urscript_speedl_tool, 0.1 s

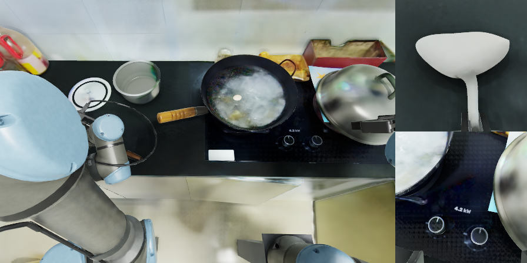R 456 483 268, -20 86 46, 96 9 26, 87. L -434 718 329, -62 74 25, 37 0 93, 9. Camera 741, -1 89 45, 100 1 0

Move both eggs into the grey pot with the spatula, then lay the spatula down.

speedl(in_tool([0.000, 0.000, 0.000, 0.00, 0.00, 0.00]), a=5) # right
rq_move(0) # right
speedl(in_tool([0.119, 0.003, -0.143, 0.00, 0.00, 0.00]), a=5) # left
rq_move(255) # left
